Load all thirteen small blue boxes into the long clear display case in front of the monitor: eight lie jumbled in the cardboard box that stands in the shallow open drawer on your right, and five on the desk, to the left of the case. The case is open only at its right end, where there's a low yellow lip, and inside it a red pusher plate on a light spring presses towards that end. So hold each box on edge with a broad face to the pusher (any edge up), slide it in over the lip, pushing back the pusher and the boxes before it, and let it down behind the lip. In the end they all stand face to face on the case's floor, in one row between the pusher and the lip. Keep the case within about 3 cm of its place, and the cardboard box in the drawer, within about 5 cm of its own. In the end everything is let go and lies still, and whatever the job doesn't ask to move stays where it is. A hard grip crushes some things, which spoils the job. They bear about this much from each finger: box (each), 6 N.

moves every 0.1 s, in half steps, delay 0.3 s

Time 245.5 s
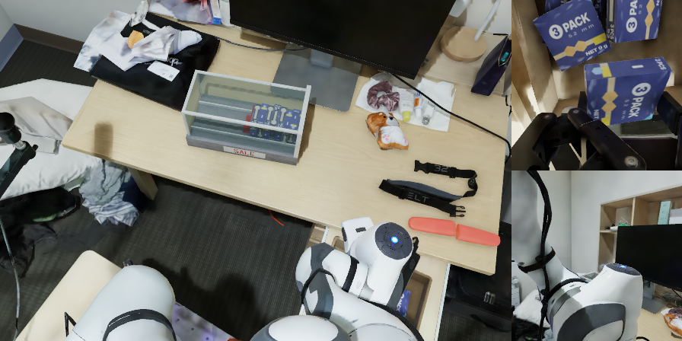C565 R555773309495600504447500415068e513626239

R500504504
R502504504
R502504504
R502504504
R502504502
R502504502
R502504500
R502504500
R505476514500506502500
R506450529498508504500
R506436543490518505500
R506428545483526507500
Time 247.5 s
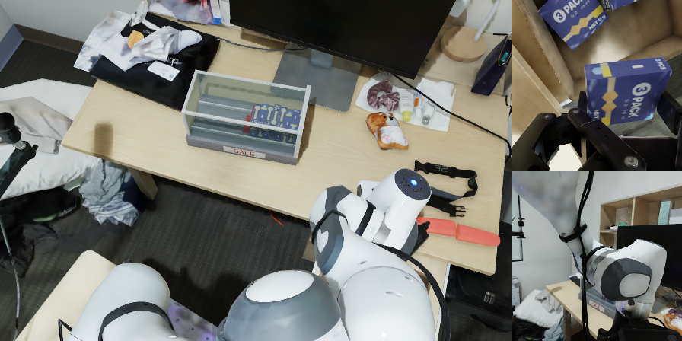C565 R554760322482598490425480437068e512621252

R509496509492518505500
R507500507492518505500
R507500511489518507500
R505500516489518507500
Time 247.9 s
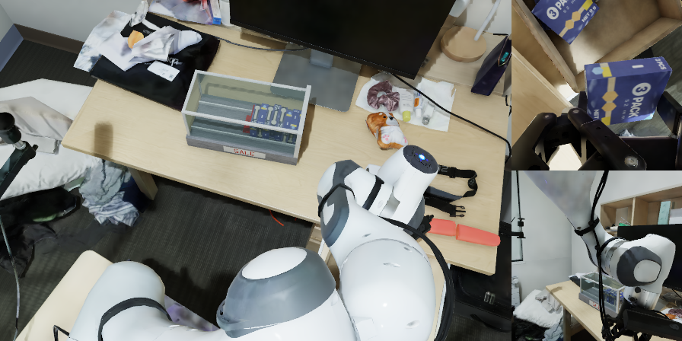C565 R554757326479597485420474446068e513621257

R504500518491518507500
R505502514494514505500
R507506507496508504500
R508508499498506504500
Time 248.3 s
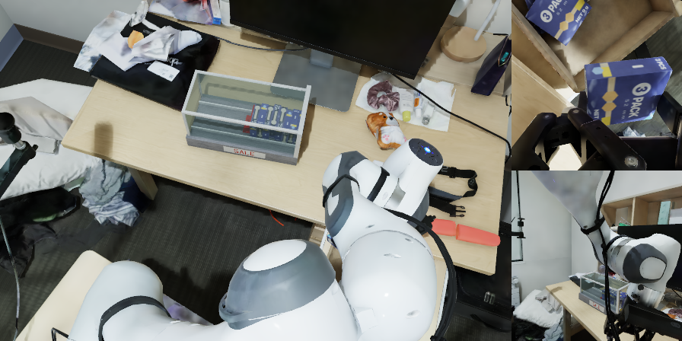C565 R554756328475595483417470454068e514622259

R506508497
R506506497
R504506496
R504504498
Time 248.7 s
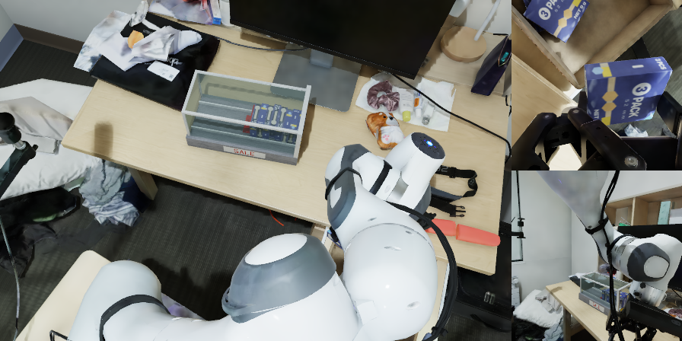C565 R554756329473595482415468457068e515623261

R502504500
hold
hold
hold
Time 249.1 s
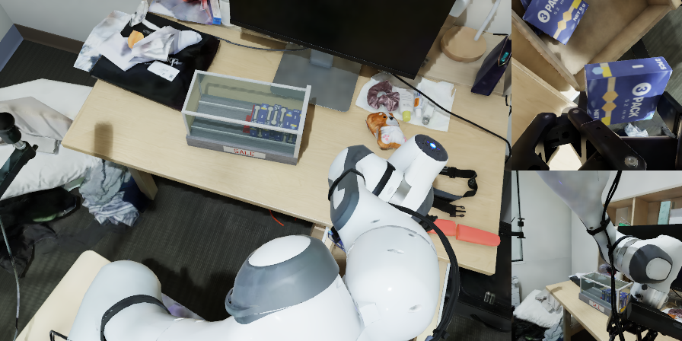C565 R554756329472594482415467458068e515624261

hold
R499494514494510503500
R498490528485522507500
R499488540481530510500
R500490550479534510500
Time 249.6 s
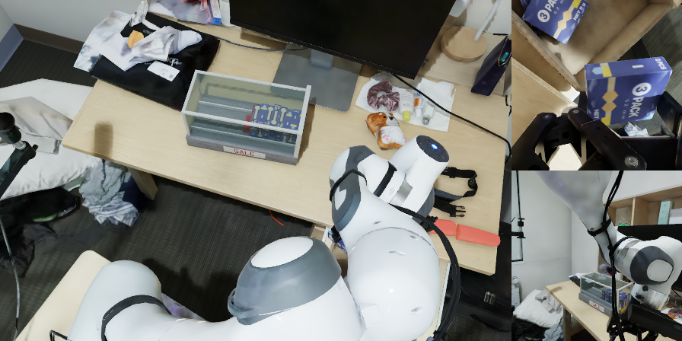C565 R554756329471594482415466460068e516626262

R502494552479536512500
R502498550479538512500
R504500549479538512500
R506502549479540512500
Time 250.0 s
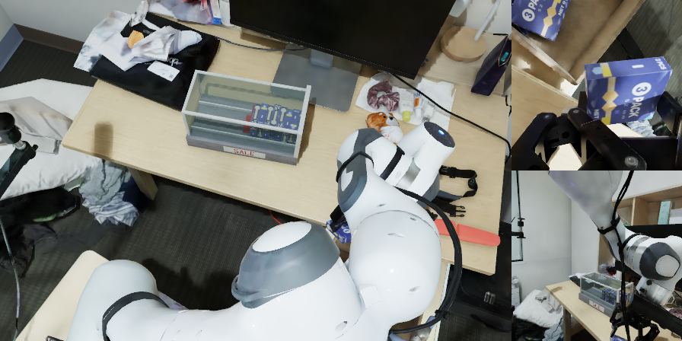C565 R553753335463590477412458478068e517629268

R506502549479540514500
R506502549479540514500
R506504549477540514500
R506504549477540514500
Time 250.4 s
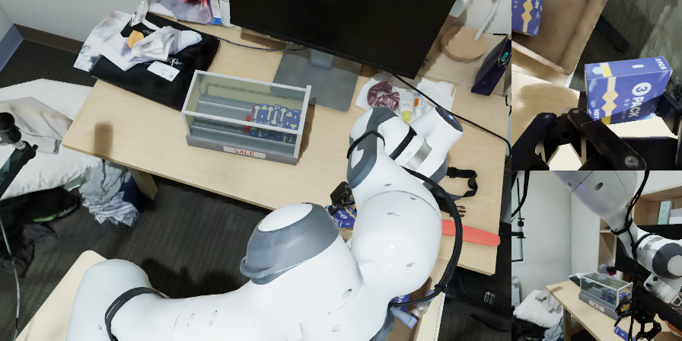C565 R552752342453585476413451501068e519635276

R506506551477540514500
R508506551479540514500
R508508551479540512500
R508508549477540512500
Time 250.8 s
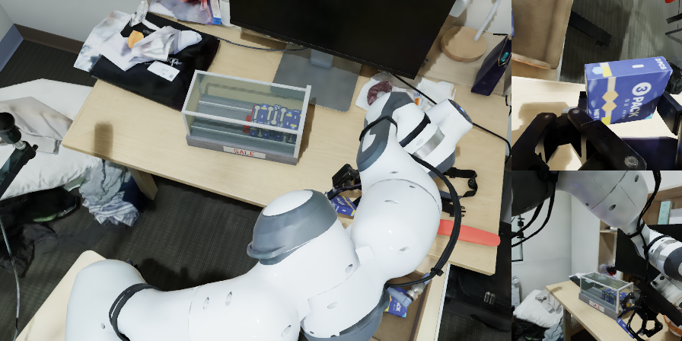C565 R551751349443579476418447521068e521643283

R508508547477540514500
R508508549477540514500
R511510541481540512500
R511512535483540509500
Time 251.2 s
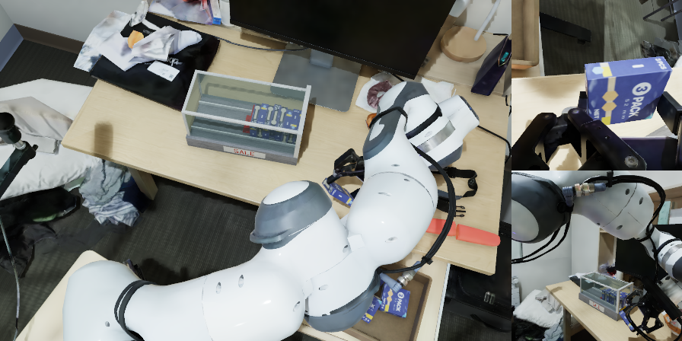C565 R550750357433571480429446544068e520654291

R512512525485538507500
R510510519487538507500
R509506517487536507500
R507504517487534509500
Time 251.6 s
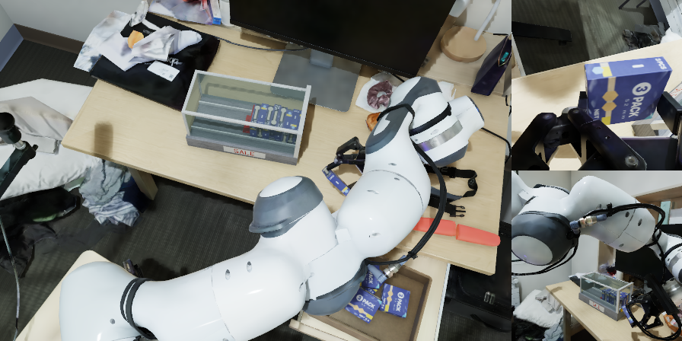C565 R549751364426566487442447561068e519664296

R507506517487534509500
R507506517487534509500
R505508516487534509500
R507508517489532509500
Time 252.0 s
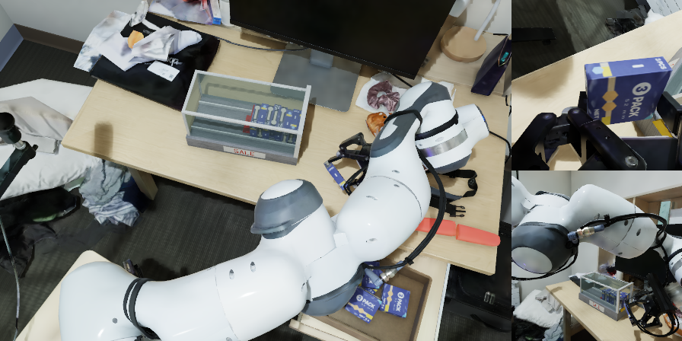C565 R550750368422563496455449573068e520667297

R508508519489532507500
R510510521489532507500
R509510531487538509500
R509510539485544513500
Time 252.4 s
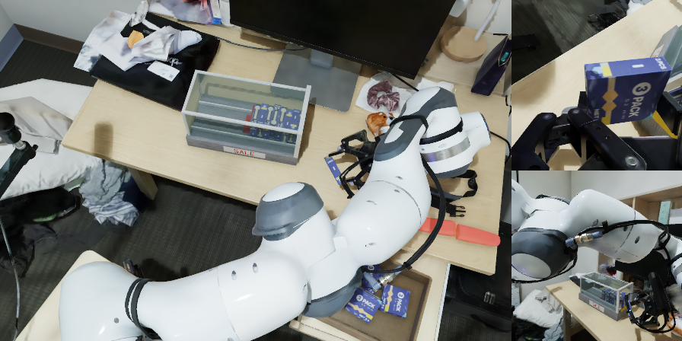C565 R549750371420560502466451581068e520669296

R508512545483548515500
R508512547481548516500
R506510547481546516500
R506510549481544516500
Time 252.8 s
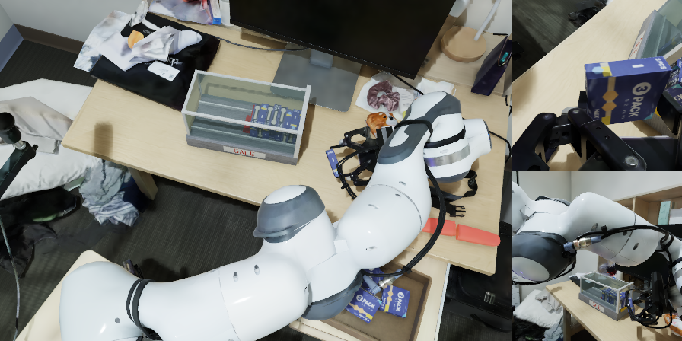C565 R549750377418555513485457589068e520671296

R506508549481542516500
R506508549480540518500
R506510547480540518500
R506514549480538518500e502512496
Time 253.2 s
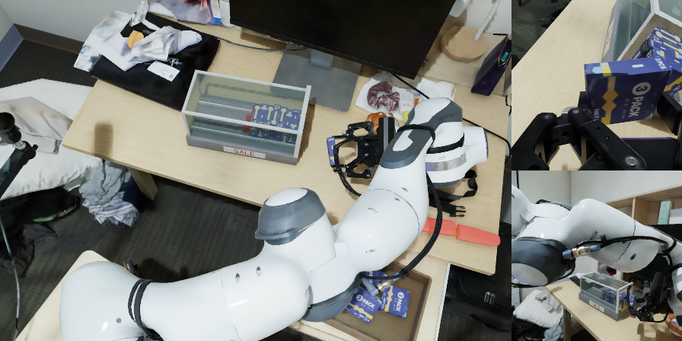C565 R549750384417551525507466594068e520673295

R508516549479538516500
R508518551479536516500
R508522549477536514500
R508524547477534514500
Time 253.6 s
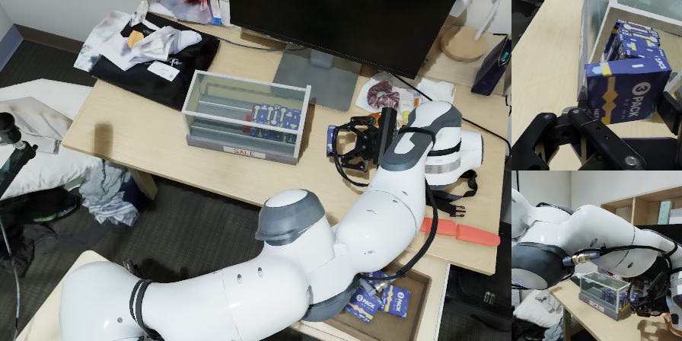C565 R548750392418546534526477594068e520675296

R500528548477532514500
R492530547477528514500
R493528536481522510500
R488526527487514507500
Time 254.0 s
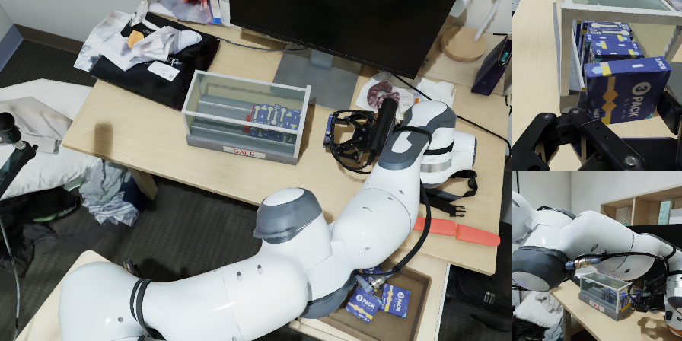C565 R548751399420544542541489590068e519677298

R484522519492508503500
R485520513494506503500
R485520509494504501500
R487520507494504501500
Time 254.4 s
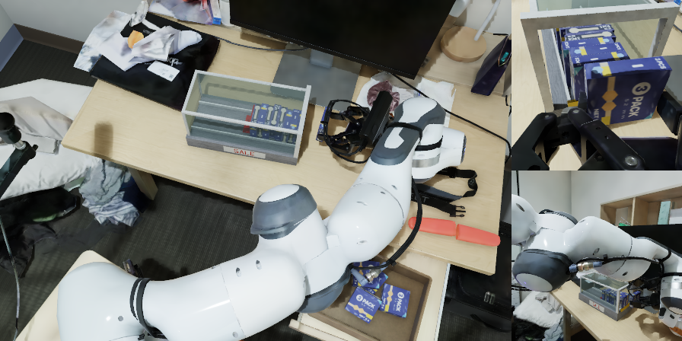C565 R544753405421543543547497588068e517678300

R490518505496504502500
R490518505496504500500
R492518505496504500500
R492518505496504500500
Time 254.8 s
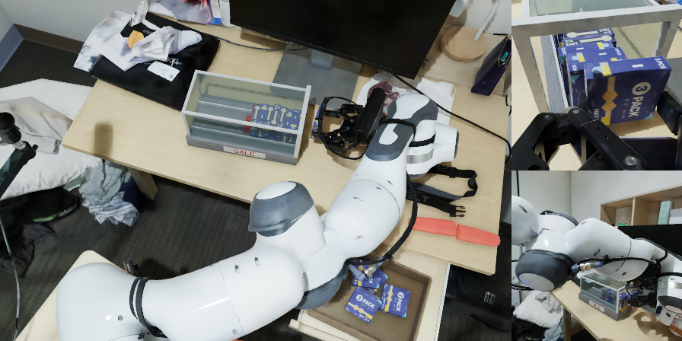C565 R541754407420542542546498589068e517678301

R496514502496504500500
R500514500496506500500
R504514496496506500500
R506512495496506500500e502488496
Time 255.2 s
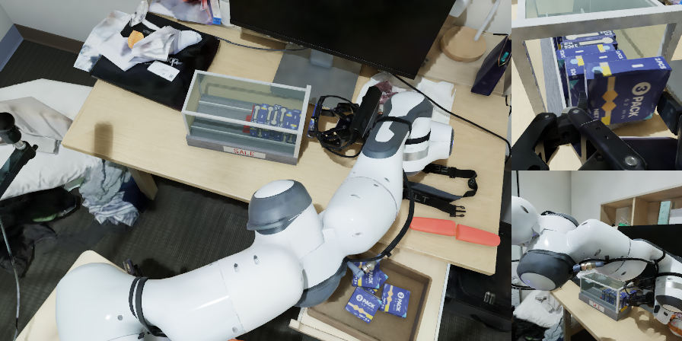C565 R539755408419542541545499589068e516678302

R506510495496506500500
R507512493496504500500
R507508491
R505502492
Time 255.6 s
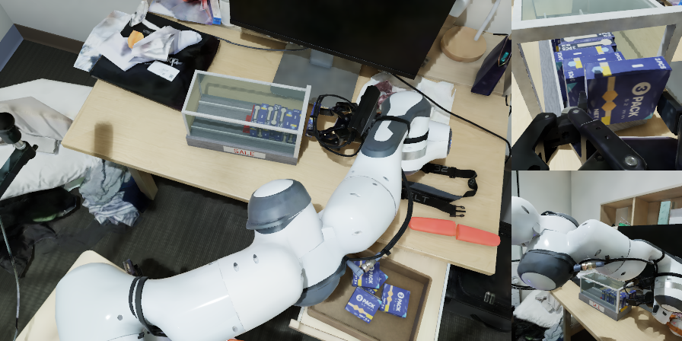C565 R538755409420542543547500589068e516678302

R502498496
R498496498
hold
hold
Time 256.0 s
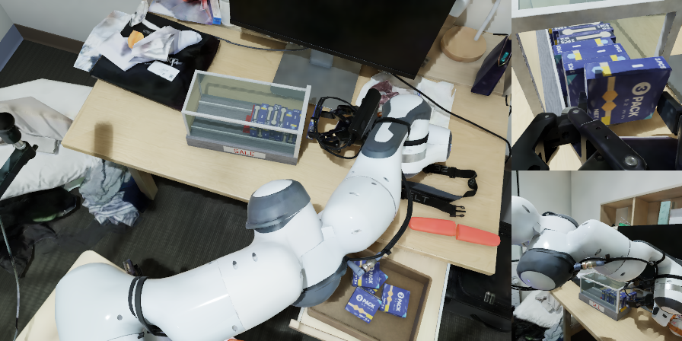C565 R539757408420543543547501588068e516678302

hold
hold
hold
hold
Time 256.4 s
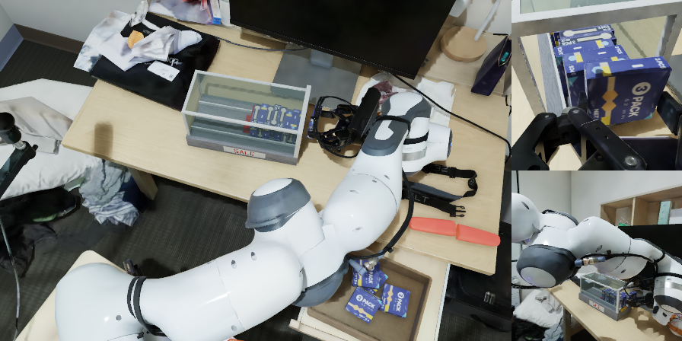C565 R539756408420543542547501588068e516677302

hold
R482504502502494500500
R467508507500488500500
R463508507500488500500
R459506509500486500500e486508521
R460508503500486500500
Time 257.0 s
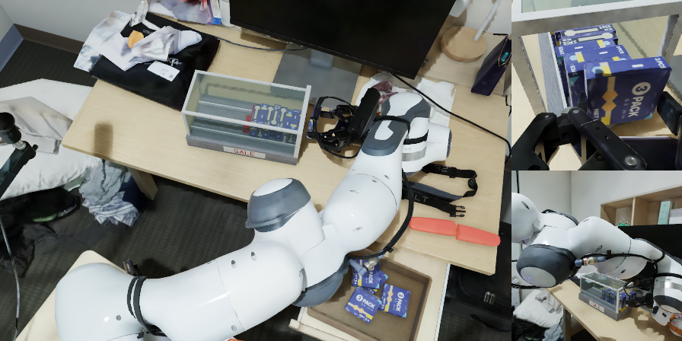C565 R538757408420543542546500589068e516677302

R462506499498484500500
R472502498498488500500
R474500494498488500500
R475500492498488500500
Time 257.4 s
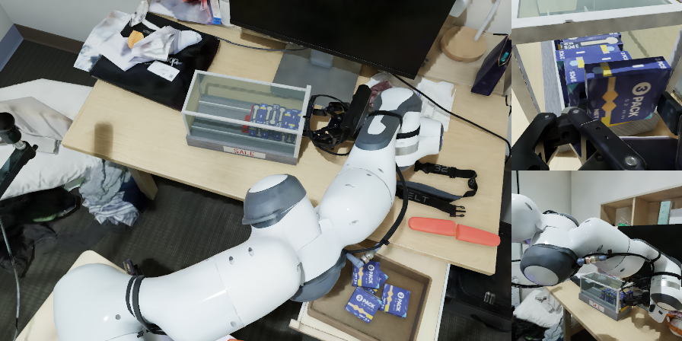C565 R534757410419543539543500590068e515677304

R473500490498488502500
R469500487498488502500
R467500487498488500500
R471498485496488500500
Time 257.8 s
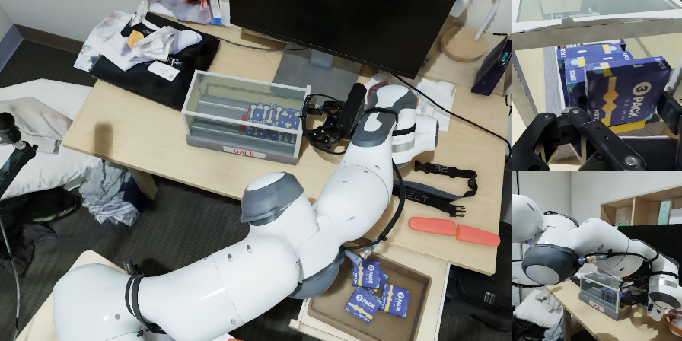C565 R531758410418543537540499592068e514677305

R479498488496490500500
R487498489496492500500
R489500489498492500500
R489500489498492500500
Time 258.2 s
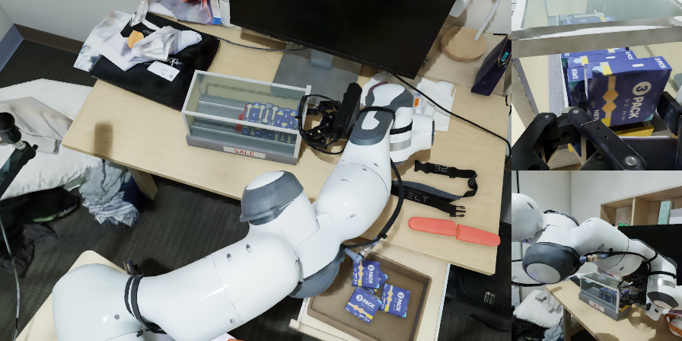C565 R528758410416543535538499592068e514676305

R489500489498492500500
R489500491496494500500
R493500493498494498500
R494500495
hold
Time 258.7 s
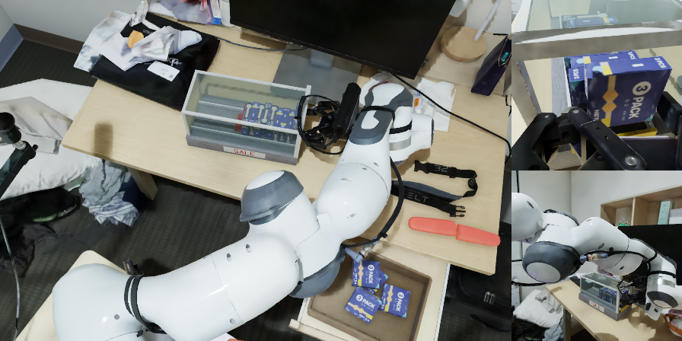C565 R527757409416542533537500593068e514676305

hold
hold
hold
hold
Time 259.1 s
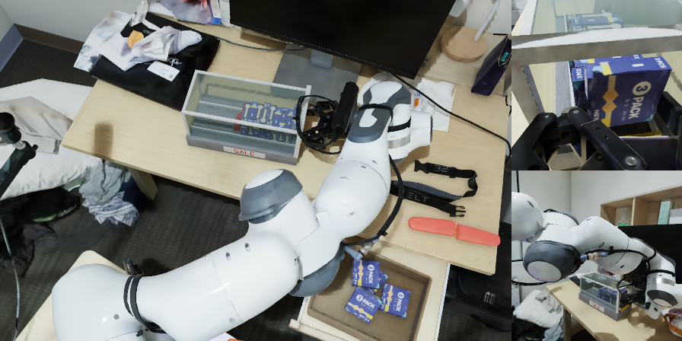C565 R527757409416543531535500594068e514675305

hold
R502508500
R502514500
R502520500
R502524502
R504526502
R506528501
R506528501
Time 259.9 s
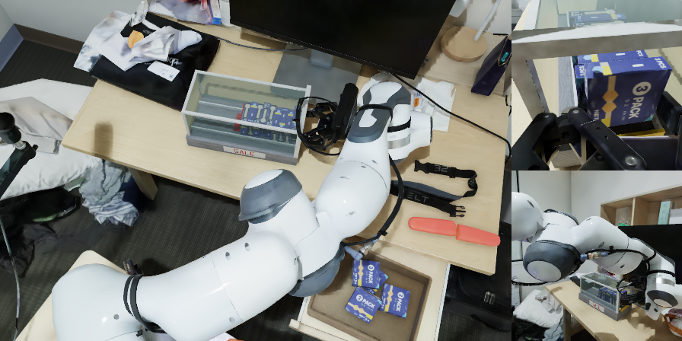C565 R527758408416544530534500594068e514676305

R506522505
R507518507
R507514509
R507514509
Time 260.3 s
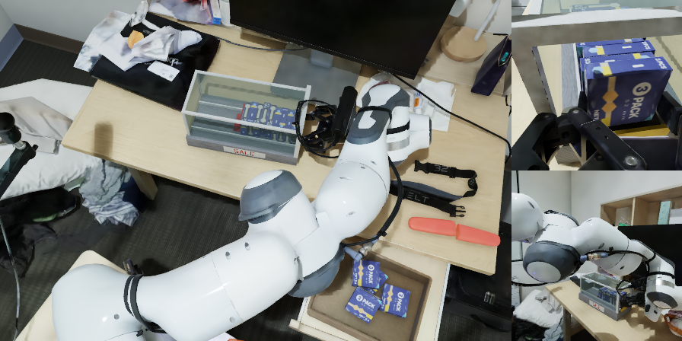C565 R526760407415544530533501594068e514676305

R507514509
R507514509
R507512509
R507508511
R507502511
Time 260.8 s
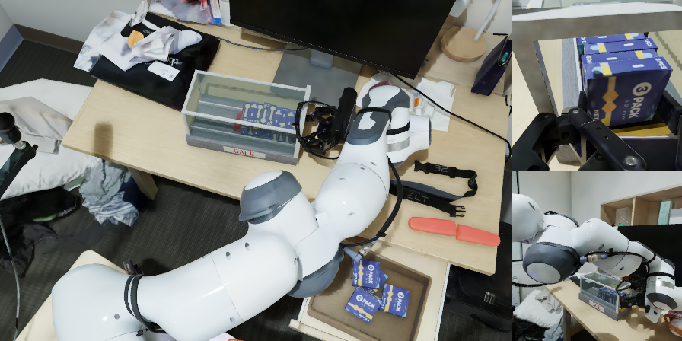C565 R526761406415544530534501594068e514677305

R507500511
R507500509
R505500506
R506498505
